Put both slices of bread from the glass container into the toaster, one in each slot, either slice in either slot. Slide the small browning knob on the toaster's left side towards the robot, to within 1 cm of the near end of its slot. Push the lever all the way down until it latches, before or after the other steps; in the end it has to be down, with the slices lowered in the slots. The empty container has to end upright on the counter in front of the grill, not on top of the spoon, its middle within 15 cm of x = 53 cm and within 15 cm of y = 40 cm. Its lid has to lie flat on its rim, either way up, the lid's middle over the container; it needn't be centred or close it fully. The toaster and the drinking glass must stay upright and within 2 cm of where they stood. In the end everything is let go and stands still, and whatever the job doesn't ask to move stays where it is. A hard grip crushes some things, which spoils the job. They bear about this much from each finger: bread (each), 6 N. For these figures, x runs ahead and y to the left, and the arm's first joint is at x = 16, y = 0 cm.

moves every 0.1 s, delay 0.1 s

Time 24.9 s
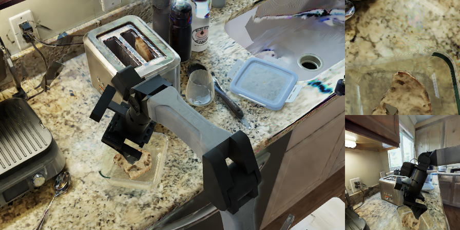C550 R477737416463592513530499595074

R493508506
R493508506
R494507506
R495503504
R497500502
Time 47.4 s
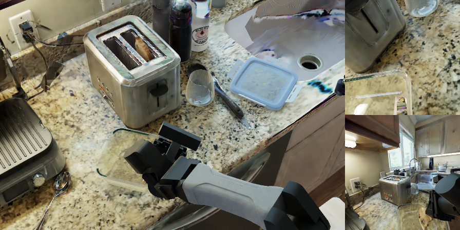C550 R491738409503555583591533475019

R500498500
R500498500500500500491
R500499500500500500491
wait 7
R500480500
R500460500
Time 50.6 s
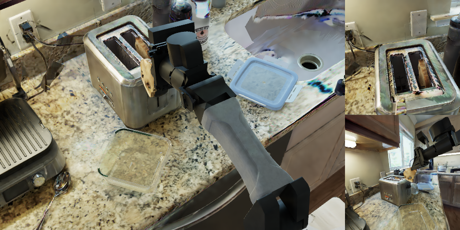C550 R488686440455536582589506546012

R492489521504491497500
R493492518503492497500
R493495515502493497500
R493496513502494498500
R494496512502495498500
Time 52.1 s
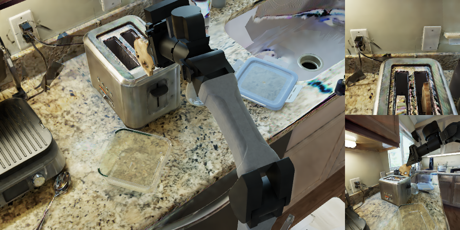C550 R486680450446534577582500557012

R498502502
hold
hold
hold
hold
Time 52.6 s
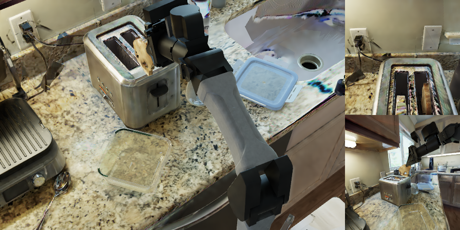C550 R486681450446534577582499557012

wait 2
R491500512502500501500
R482500525505500503500
R476502534506500504500
R482506523503501503500
R480505522503501503500
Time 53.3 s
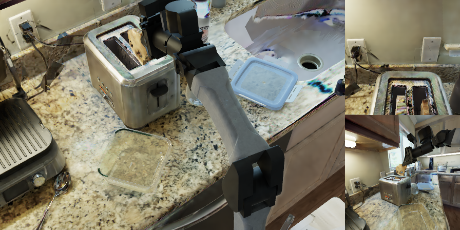C550 R481682460445528578581498558012

R478498525505501505500
R475496532506501506500
R482502523503502505500
R484515520500502503500
R484522520498502501500
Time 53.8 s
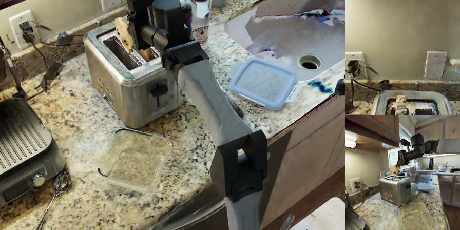C550 R473683470443520580581498559012

R483524520498502501500
R487533515495502499500
R492536508493502497500
R496533504494502497500
R497528502494502497500
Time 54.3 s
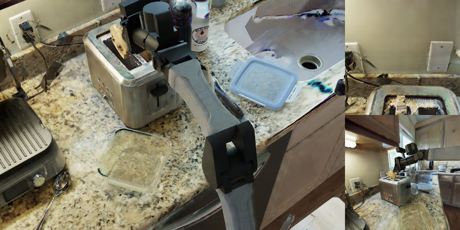C550 R469693476443524579581498559012

R497531501494502497500
R497533501493502497500
R498535500493502496500
R498533500493502496500
R498529499494502497500
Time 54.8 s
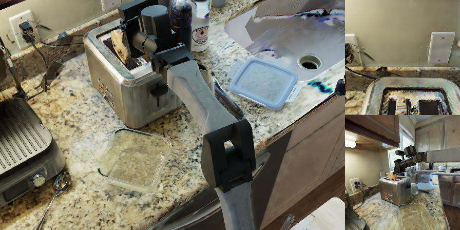C550 R468698477444528578581499559012

R498527499495502497500
R499527499495502497500
R499527499495502497500
R499527499495501497500
R498526499495501497500
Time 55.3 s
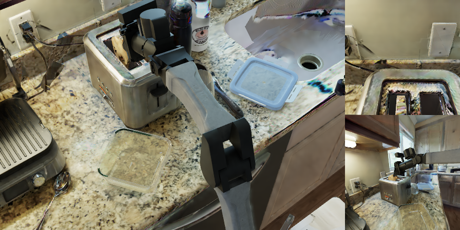C550 R468702477445531577581499558012

R498523499495501497500
R498521499496501497500
R498519499496501498506
R498516499497501498506
R498516499497501498500
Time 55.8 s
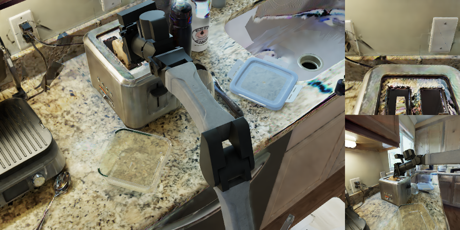C550 R468704477445533577581499558018

R499515499497501498500
R500513499498501498500
R501508500
R501503500
hold
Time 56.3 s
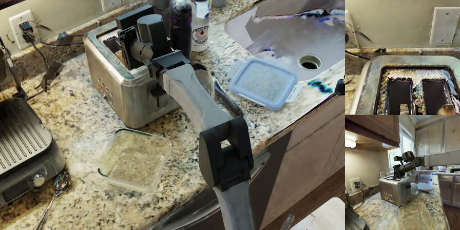C550 R468708476447536576582499557018

R500498500
R499498500
R500498500
R500498500
hold
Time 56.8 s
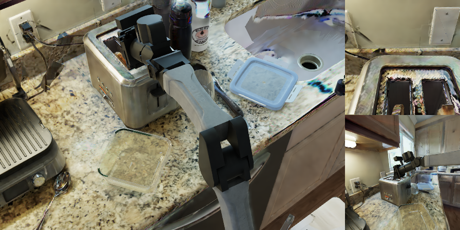C550 R468708476447536577582499557018

R500498500
R500498500
R500498500
R500498500
hold
R500498500
R500498500
hold
R500498500
R500498500
R500498500
R500498500
R500498500
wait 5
R505485494501500501500
R510472488502500502500
R518469477500500500500
R526464467499500500500
R530463461499500499500
R525472473
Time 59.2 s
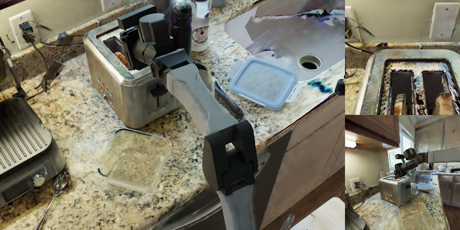C550 R472702468447540575582500558018

R526484475499501498500
R528496471495500497500
R532498465493500495500
R524491475497500498500
R522489473497503500500
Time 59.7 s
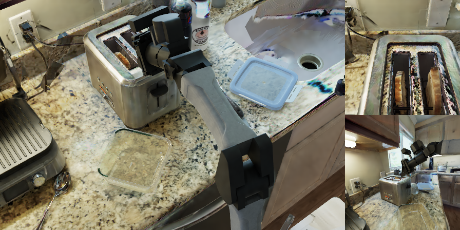C550 R481699457449546573582499557018

R523496466494505500500
R524502466492506500500
R523504465490511502510
R523508463488515504510
R519508470489515504505
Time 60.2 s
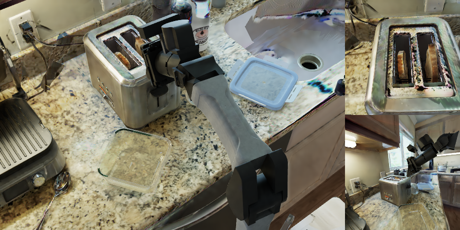C550 R488700444454554570585504552029

R518510470489516505500
R516514466488517505500
R513514467489515504500
R513513467489516505509
R514514465488518505509
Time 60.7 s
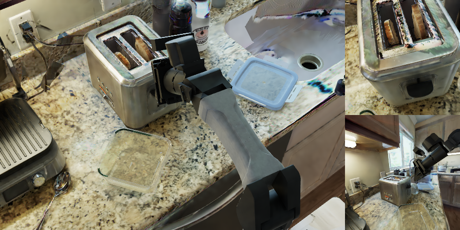C550 R493705433463563569592514536032

R513514469489516504500
R510516470489517505500
R510521468487519505500
R509519472489516504500
R505521475489517504500
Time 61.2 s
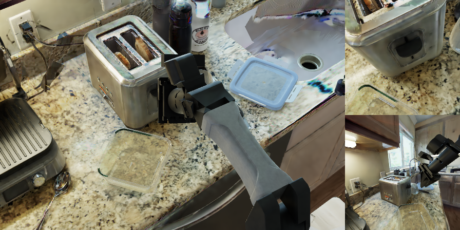C550 R497712421473573563596521516037

R503526474488519505500
R503523478490516504500
R501525481490516504500
R499524482490516504500
R498526481490516504500
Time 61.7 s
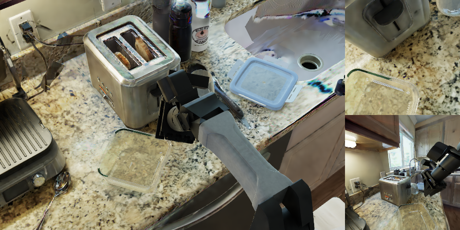C550 R496722413480580556597526497037

R500517486493513503500
R501515489494511502500
R501514490495510502500
R501516489494509501500
R501515489494509501500
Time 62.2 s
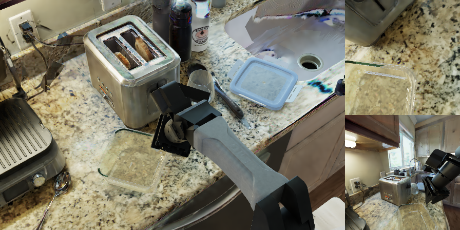C550 R494728409484584551595528484037

R501512491495508501500
R502514491495507500500
R502514491495506500500
R502514491495506499500
R502513492495506499500
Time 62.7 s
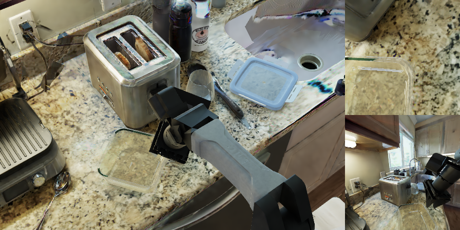C550 R494731408485586549593529478037

R503511494496505499500
R504510495497504499500
R504510495497503498500
R504509496498502498500
R504508496498502498500
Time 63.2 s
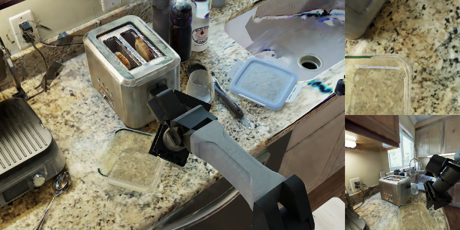C550 R493732407486587548592529475037

R504508496498502498500
R502505497
R501503498
R501502499
hold
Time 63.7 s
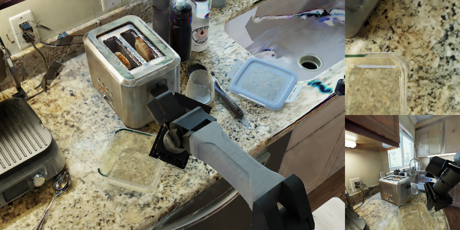C550 R494734406488587547592527473037

hold
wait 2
R499511505
R498519509
R497524512
R498521511
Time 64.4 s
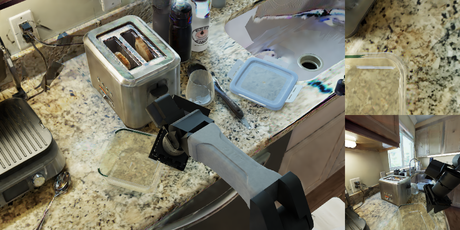C550 R493739408488588547592527473037

R499512508
R500509509
R500508510
R501509509
R501509508
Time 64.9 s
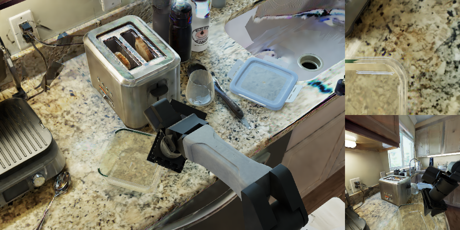C550 R492744410489588546592527473037

R501507508
R500507508
R500508508
R500506507
R501503505500499501492
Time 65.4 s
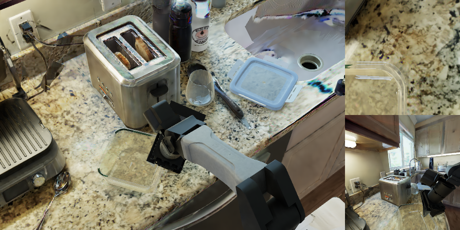C550 R492747411489588546593526473037

R501500504500499501492
R501499504
R500499505
R500499505
R500499504
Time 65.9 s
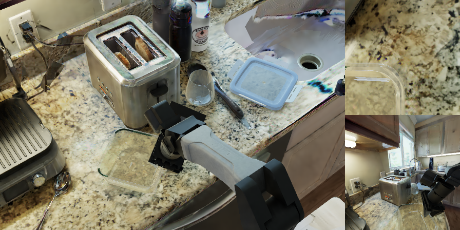C550 R493748412489588546592526472029

R499499502
R499498501500500501489
R499498501500500501489
R499498501
hold
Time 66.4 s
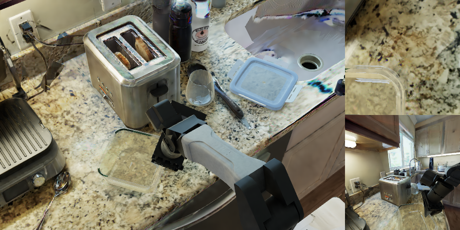C550 R492748412488588546592527473019

hold
R499498501
R499499501
R499498501
R499498501501500500482
R499498501501500500482
R500499501501500500495
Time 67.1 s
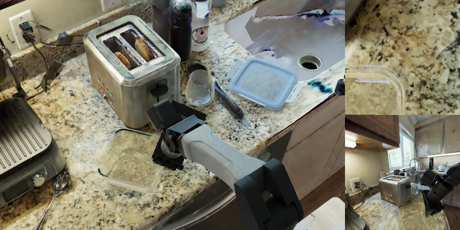C550 R492748412488588546592527473006

R500499501501500500495
R500499501501500500495
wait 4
R499487490
R498475479
R492467472501498500495
R482460471503495503495
R469464478504488506495
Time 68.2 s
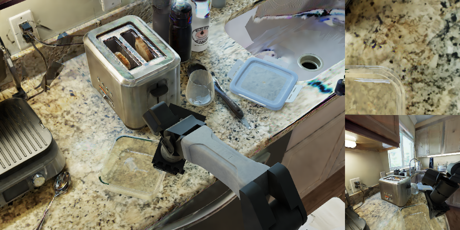C550 R493745404493591542595519476005

R460465484505483508495
R453466488505479509495
R450470487503476508495
R449477483501475507495
R450481480499474506495
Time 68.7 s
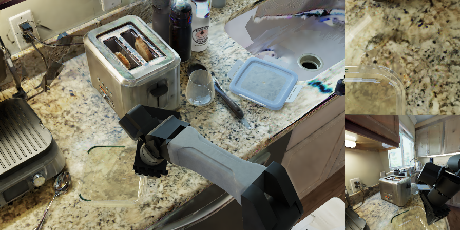C550 R479739398481589541598521501005

R450481478499473507495
R449479478499473508495
R449479475500477508495
R449479473499481508495
R455480475499486508495
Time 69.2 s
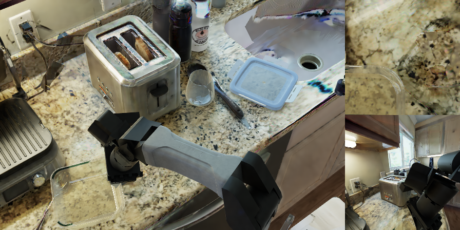C550 R462738390470590533593520531005

R456481474498491508495
R456482473498494507495
R454482471498495507495
R465482478498498508495
R467482479498500508495
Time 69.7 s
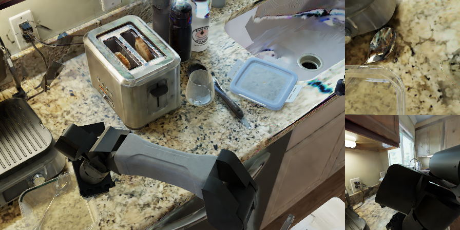C550 R448739381466590528588520543006

R464482477498500507495
R456482474499500508495
R466483476498500508495
R467483475497500507495
R464482476497500507495
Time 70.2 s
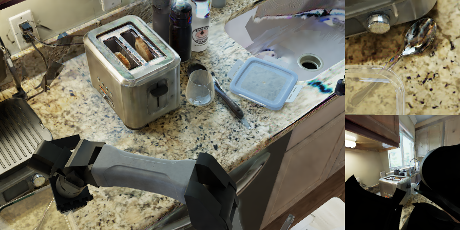C550 R438739373466590526587520546005

R456482474498500508495
R466482476498500508495
R468482474497500507495
R466481474497500507495
R457481472498499508495
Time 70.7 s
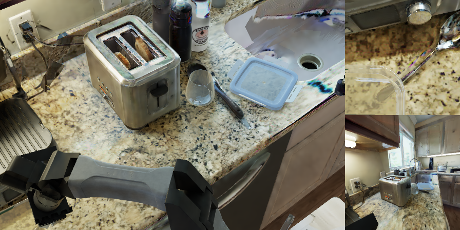C550 R426740366465590525585520549006

R467481476497500508495
R472488476497500508495
R475492478497501507495
R474494480497501507495
R478497482497501507495
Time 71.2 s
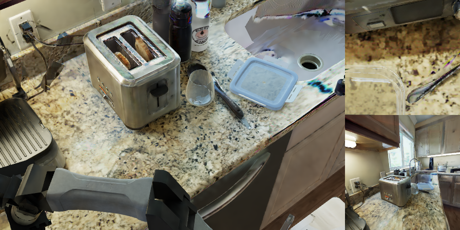C550 R416743359463590524583520551006

R484497486497501507495
R487494489497502507495
R493498491497502505495
R496501490497502503495
R497502490497502503495
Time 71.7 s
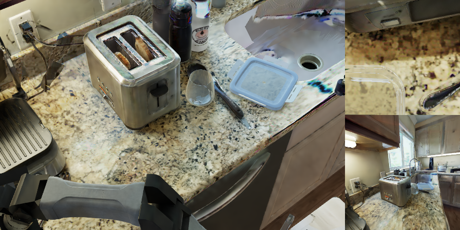C550 R412746357460588524583524551005

R499502490497501502495
R501504490
R502504491
R503501491
R505501491
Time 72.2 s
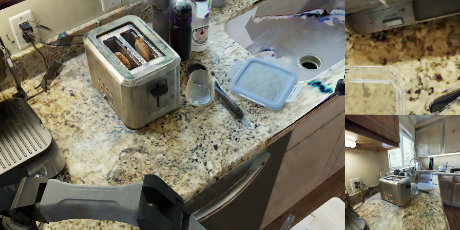C550 R410747357458587524582527550005

R506501491499500499527
R506501492499500499527
R506501492499500499522
R504497494
R502493497
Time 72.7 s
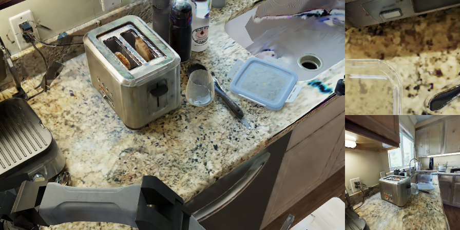C550 R411750355459588523583525550033

R501492499
R501495500
hold
R501503499
R501504500
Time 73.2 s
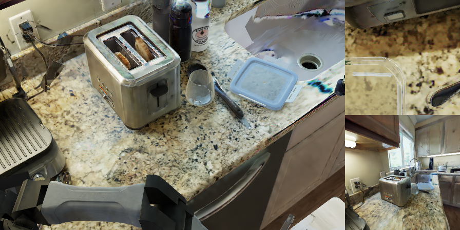C550 R411747355457588523582527550032

R501503500
R500502500
R500502500
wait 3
R506489496
R513477493
R517466501503499499500
R516455511507499501500
